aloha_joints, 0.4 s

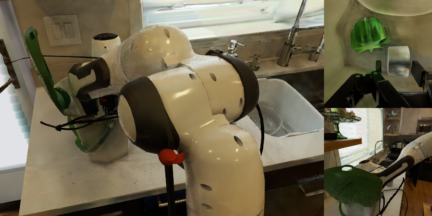R joints 11 16 6 -110 1 127 88, 591 181 61, -2 5 -100, 95 31 0, 46. Camera -165 145 770, 75 -14 -64, -17 -98 1
[0.187, 0.280, 0.100, -1.924, 0.017, 2.224, 1.528, 0.55]

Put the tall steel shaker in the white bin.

[0.191, 0.273, 0.096, -1.926, 0.032, 2.224, 1.526, 0.57]
